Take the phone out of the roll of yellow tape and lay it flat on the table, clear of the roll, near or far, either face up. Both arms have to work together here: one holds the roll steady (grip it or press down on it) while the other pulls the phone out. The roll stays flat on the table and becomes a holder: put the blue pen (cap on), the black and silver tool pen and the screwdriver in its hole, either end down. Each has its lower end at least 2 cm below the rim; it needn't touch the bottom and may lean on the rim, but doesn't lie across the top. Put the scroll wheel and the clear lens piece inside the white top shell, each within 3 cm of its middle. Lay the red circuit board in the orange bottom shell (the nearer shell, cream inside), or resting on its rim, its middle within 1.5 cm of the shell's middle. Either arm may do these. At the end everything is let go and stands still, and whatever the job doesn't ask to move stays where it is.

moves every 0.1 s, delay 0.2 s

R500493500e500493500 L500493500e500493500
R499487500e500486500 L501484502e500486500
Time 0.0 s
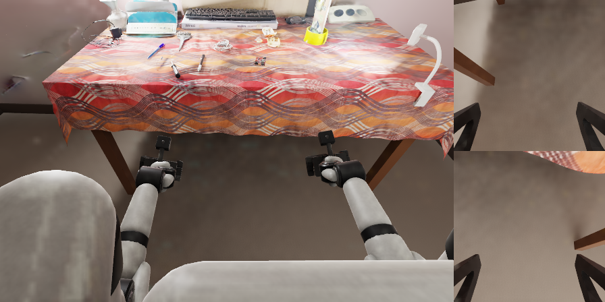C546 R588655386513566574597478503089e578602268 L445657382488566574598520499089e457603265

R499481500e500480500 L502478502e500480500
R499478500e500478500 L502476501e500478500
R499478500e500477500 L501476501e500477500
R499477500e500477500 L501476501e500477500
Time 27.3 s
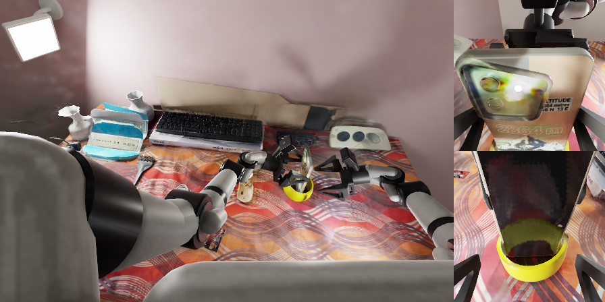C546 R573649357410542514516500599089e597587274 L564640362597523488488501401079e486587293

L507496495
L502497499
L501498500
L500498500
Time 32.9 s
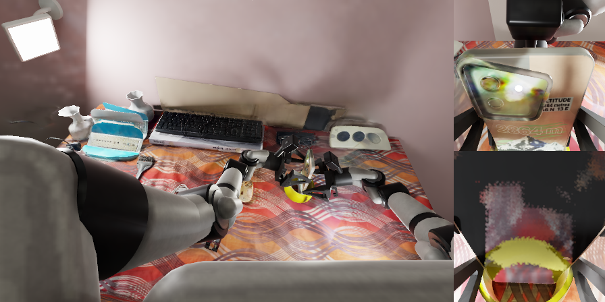C546 R563654359411542516515496599082e592587278 L566639359597521485484500401079e491585293

R498508492496500499500
R497508491496499500500
R498508491497500501500
R498508492497500500500
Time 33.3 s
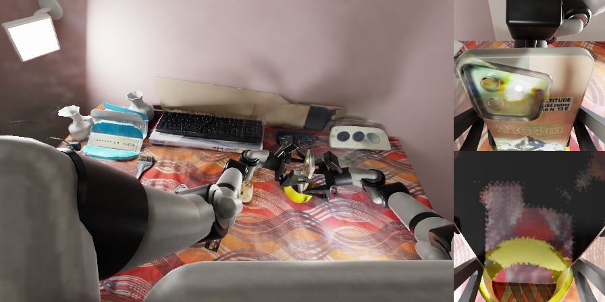C546 R563654359411543515515496599082e592587279 L566639359597521485484500401079e491585293

R498508492497500500500
R497508492497499500500
R497508492497499500500 L504491505503497499490
R499508492497500500500 L502496503501492500490
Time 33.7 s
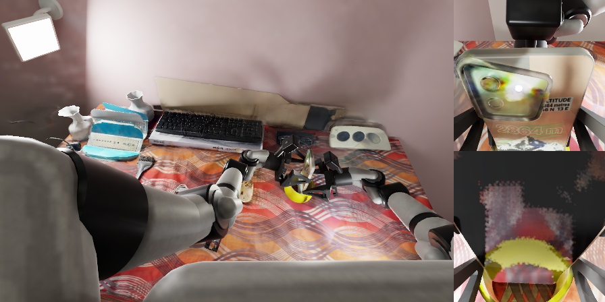C546 R563654359411542515515496599082e592587279 L566639359597521485484500401079e490586293

R498508492497500500500 L498501500499492501490e468501500
R498508491497499500500 L494503500498486501490e459502496
R497508491497499500500 L491505503499490503490
R498508492497499500500 L492503502500495501490
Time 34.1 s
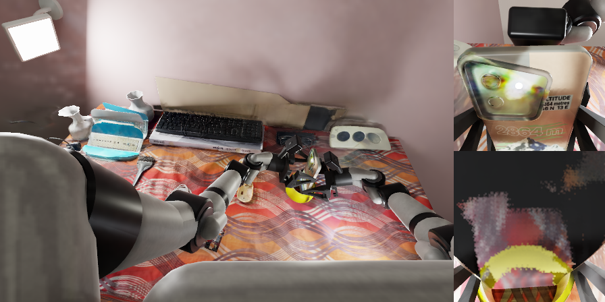C546 R563654359411542516516496599082e592587279 L569638359598521497497500400079e482588291

R498508492497500500500 L493498502
R499508492497500500500 L496493502
R498508492497499500500 L497488501
R498508492497499500500 L498486501
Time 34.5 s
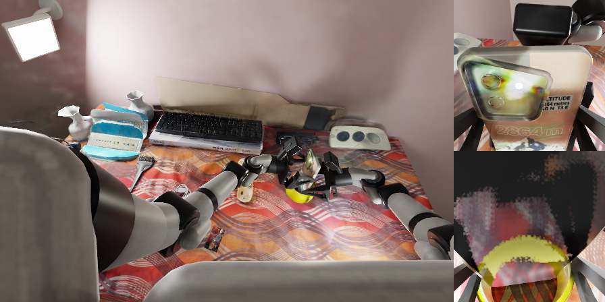C546 R563654359411542516515496599082e592587279 L567638359598522500500500400079e477589290

R500508492497500499500 L499477501
R500508492496500499500 L500470501
R499508492497499500500 L500465501
R499508493497500500500 L499466502
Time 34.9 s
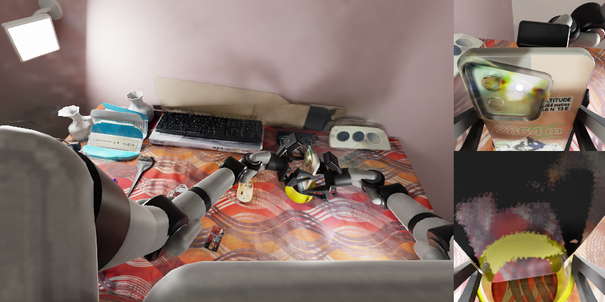C546 R563654359411542515515496599083e592587279 L567632359597522500500498400078e472589289

R500508492497500499500 L497470503
R499508492496499499500 L497471503
R499508492497499500500 L497482503
R500508492497500500500 L497492503
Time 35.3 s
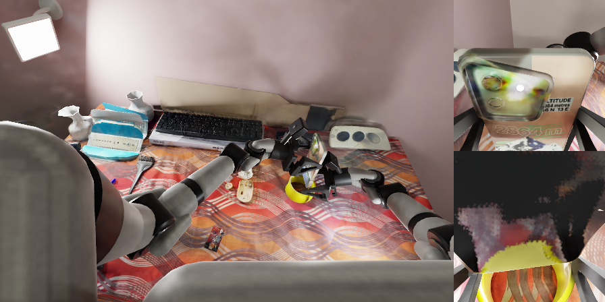C546 R563654360411542516515496599083e592587279 L568620359598521499500499400078e467588289

R500508492497499499500 L498499502
R499508492497499500500 L498498502
R499508492497499500500 L498498502
R500508492496500499500 L498498501
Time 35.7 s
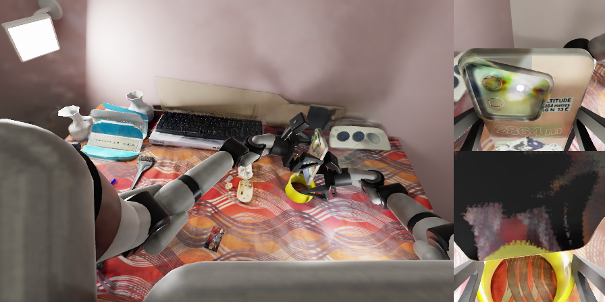C546 R563654360410541516516496599083e592587279 L567618360598522500500500400078e465587290

R500508492496500499500 L500497501
R499508492497499499500 L500497500
R499508491 L499498501
R501508492 L500498501
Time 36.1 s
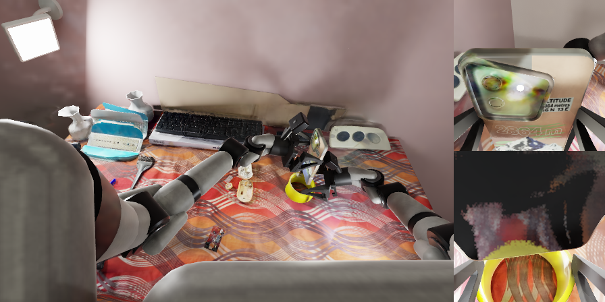C546 R563654360411542515515496599083e592587279 L567618360598522500500500400078e465587290

R500508492497500500500
R500508492
R500508492497500500500
R501502496497500500500 L489497500
R501496499497500500500 L478494500500500501490
R501487499497500500506 L474502491502504510490
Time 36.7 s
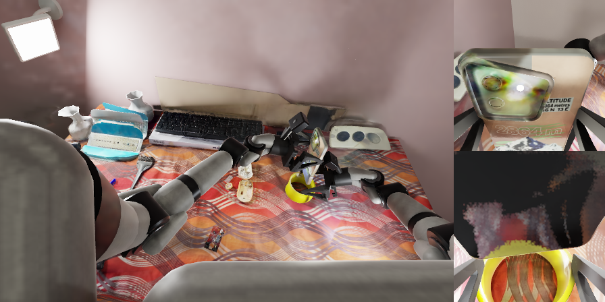C546 R563654360410542515515497599083e593587278 L566617360598521500500500400078e463586290

R504480499499500500506 L477511482503508518490
R518476500501500500506 L484516474505512524490
R530475501 L488517473506513525490
R536475494501502496487 L489517474506512526490
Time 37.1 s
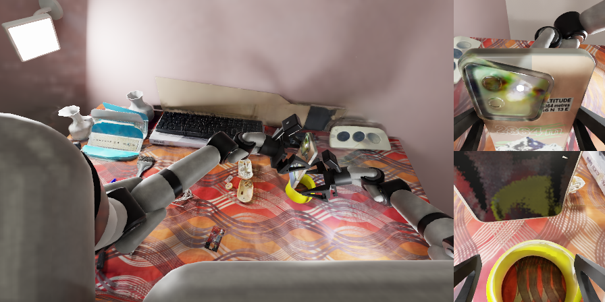C546 R565650357411543512514501599089e599584273 L557623352589545492490502401078e455580291

R537474490501502493486 L489517474506512526490
R539477480499504487462 L489517474507512526490
R539479473497505484471 L489517475508512525490
R539479469496504482479 L489518475510512525490
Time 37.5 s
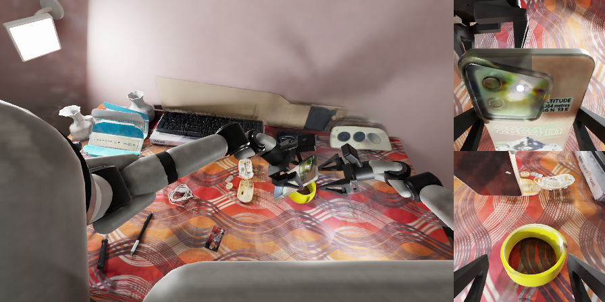C546 R577643353416552515517500598062e609575267 L554630342568572484475503403078e453571295

R542479471496505481500 L492517475510512524490
R536481473497505483500 L494516475511513523490
R532483475497504485500 L494516476512513523490
R518489486498502492500 L494517475513512522490
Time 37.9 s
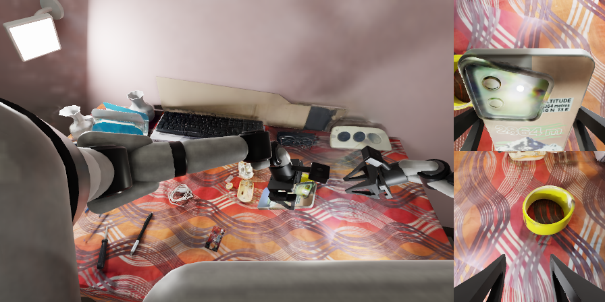C546 R591637342432571517523499597041e622556258 L548639331536592486458503409078e457563299

R506492497 L495517475514512522490
R497493505 L495518476514513522490
R496493505 L496519477514513521490
R496493505 L496522485512509517490
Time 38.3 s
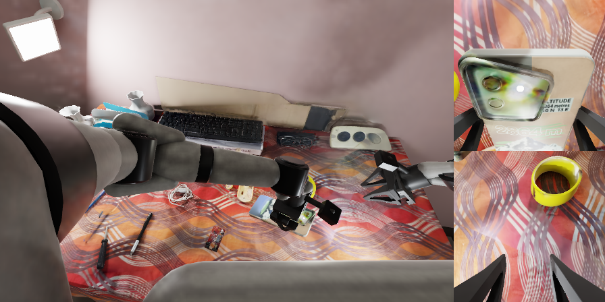C546 R597636337439578516525500597041e624545256 L545648319503600500442502419078e468559302

R497495503 L499523488509507513490
R498496503 L502525495506503507490
R499497502 L503527496502502502490
R499497502 L502521499
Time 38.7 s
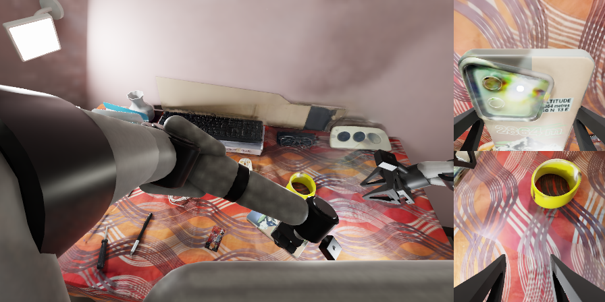C546 R596635337438577516525500597041e624545256 L543658314484598514433500425078e480561301

R499497502 L501514500
R500497501 L503508500
R500498501 L504507501
L503504500
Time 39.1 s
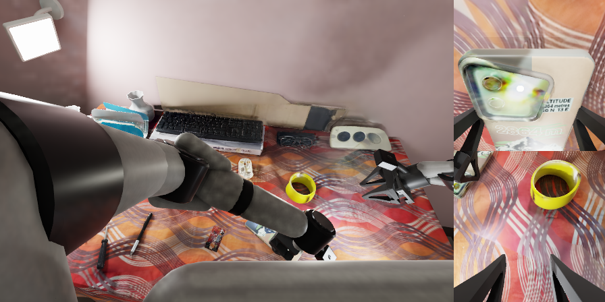C546 R596635337438577516525500597041e624545256 L542665314484598514434499425078e482565300

L502501501
L503499501501500500514
L503499501501500500512
L502500501500500500510
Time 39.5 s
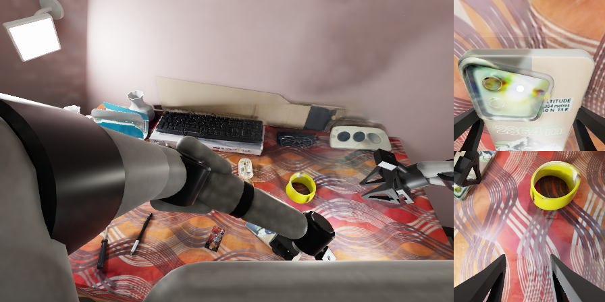C546 R596635337438576516525500597041e624545256 L542666314484598514434499425079e483566299

hold
hold
hold
hold
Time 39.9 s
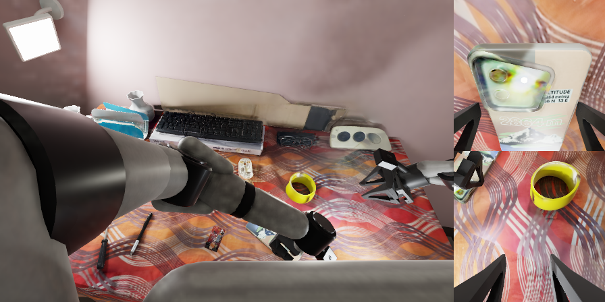C546 R596635338438576516525500597041e624545256 L543666314484598514434500425088e483566299

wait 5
L500485499
L500471499
L496463508500492497495
L488465517499484494495
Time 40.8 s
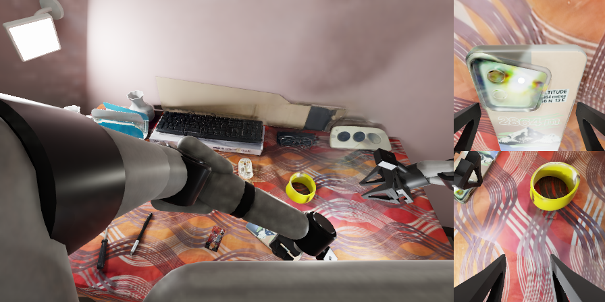C546 R596635338437576516525500597041e624545256 L544662313484598514433500426088e481565300

L474480525498476493487
L471491527498473492490
L471496526497471491485
L473497520496472490491
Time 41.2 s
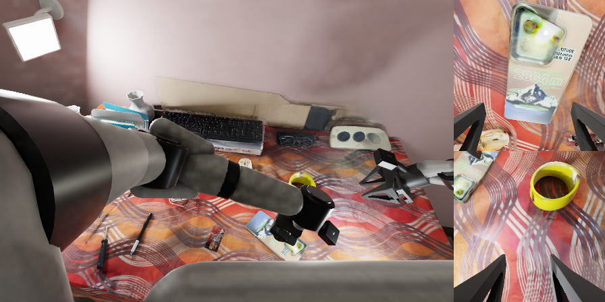C546 R596635338437576516525500597041e624545256 L538652323492599509457505410074e472562301

L474497521497472490486
L474498521498471490491
L474499521499471490487
L475499520499472490493
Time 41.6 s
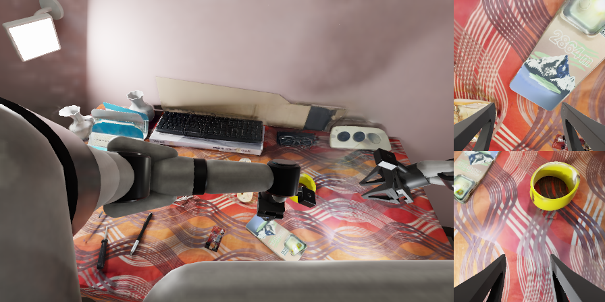C546 R596635338437576516525500597041e624545256 L529650333505600505496506400055e460570296

L475499520501472490500
L476499520502472490500
L477501518502473490500
L477502518503473491500
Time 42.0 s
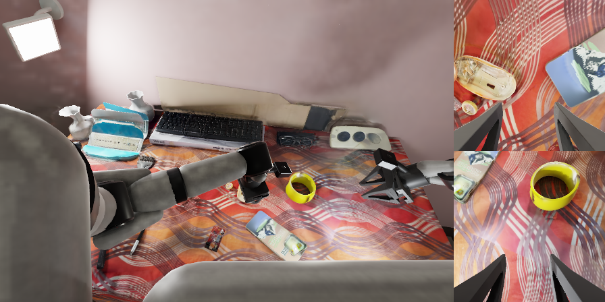C546 R596635338437576516525500597041e624545256 L519648345517598513537506407047e453581288

L478502518504472491500
L480502519504472491500
L485501520505473490500e522529475
L484501523506473490500e527525478
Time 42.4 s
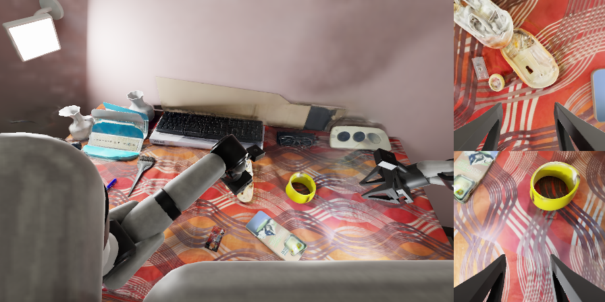C546 R596635338437576516525500597041e624545256 L507649355520594529574505433047e456596276

L490510518505480492500
L498519513503487494500
L502514506501494497500
L498504502500497500500
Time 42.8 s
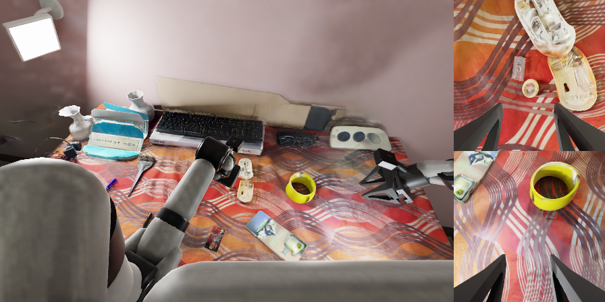C546 R596635338437576516525500597041e624545256 L503653362521590539588501452047e463603270

L499496502
L500495503
L499496503
L499496502
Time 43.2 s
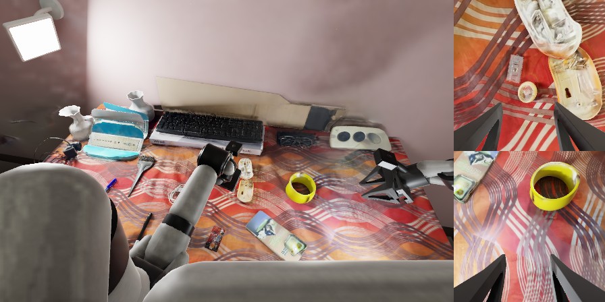C546 R596635338437576516525500597041e624545256 L503656361520590539589500454047e466604269

L499496502
L499497501
L500497501
L500497501
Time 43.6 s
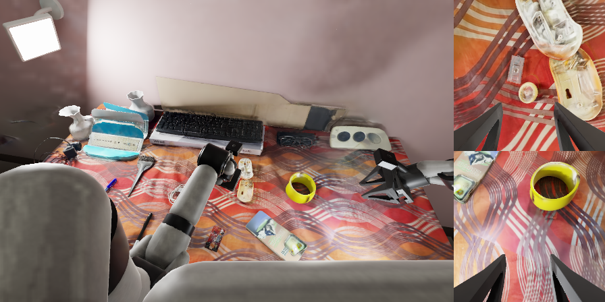C546 R596635338437576516525500597041e624545256 L503656362520590539589500454047e466604269

L500497501
L500498501
L500498501
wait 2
L502509502
L503518505
L503523504
L502521504
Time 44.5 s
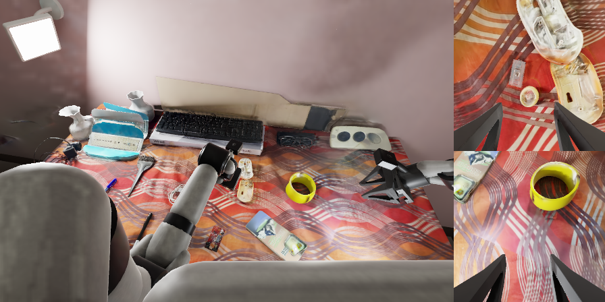C546 R596635338437576516525500597041e624545256 L504658363520589540589500454047e467604270

L502513503
L501508501
L500507500
L499509499
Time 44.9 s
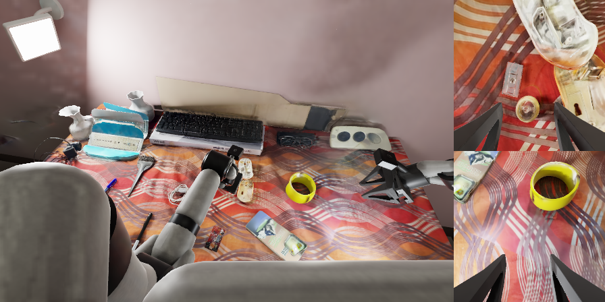C546 R596635338437576516525500597041e624545256 L504664364520589540589500454047e469604271

L499506499500500499465
L499503499500500499465
L500502498499500500478
L501503497
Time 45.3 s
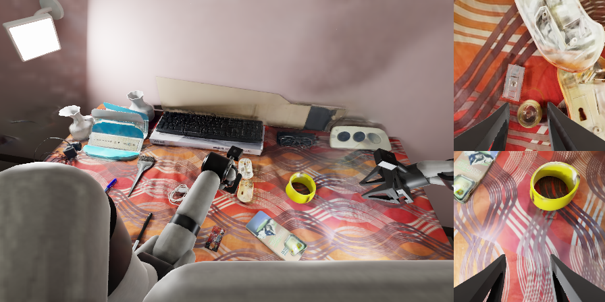C546 R596635338437576516525500597041e624545256 L504665366520589541589501455015e469604271

L500504496
L500503496
L500502497
L500501498
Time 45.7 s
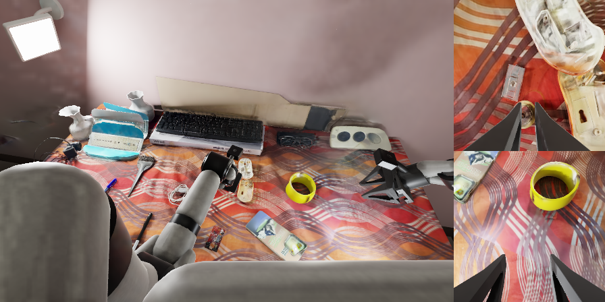C546 R596635338437576516525500597041e624545256 L504665366520589541589501455012e469604271

L500501498
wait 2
L500496499
L500491499
L498488500500500500534
L497486503501500500533
L499488504502500499521
L501491503
L502492503
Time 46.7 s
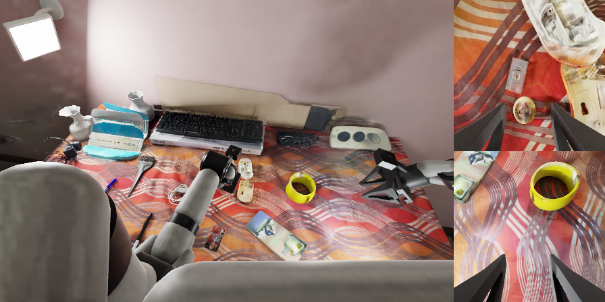C546 R596635338437576516525500597041e624545256 L503664365519590540589501455044e468603271

L502493503
L503493503
L502493503
L502495502
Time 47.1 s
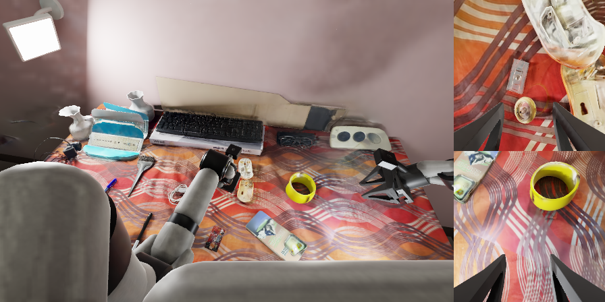C546 R596635338437576516525500597041e624545256 L503663365519590540589501455045e468603271

L501497501
L501497501
L500498501
L500498501
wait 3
L498502501
L497506501
L496508501
L496510499
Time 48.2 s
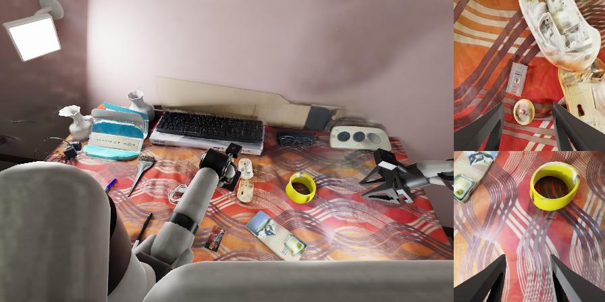C546 R596635338437576516525500597041e624545256 L503662366521589541589500455045e468603271

L497508500
L497508500
L498505500
L499502500
